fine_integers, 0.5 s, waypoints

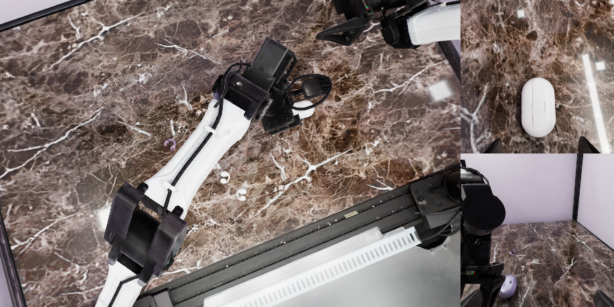R 420 -197 188, 9 99 5, 100 -9 -3, 95. L 293 -117 60, -6 -56 -83, -99 11 0, 64. Camera 126 91 766, 17 -7 -98, -37 -93 0
41986,-19708,18802,-12483,-11085,-12786,9500,29326,-11686,5970,17624,-19718,5388,6450

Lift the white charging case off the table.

41957,-19709,18780,-12485,-11082,-12782,9500,29450,-14110,3369,17010,-19155,5959,6486
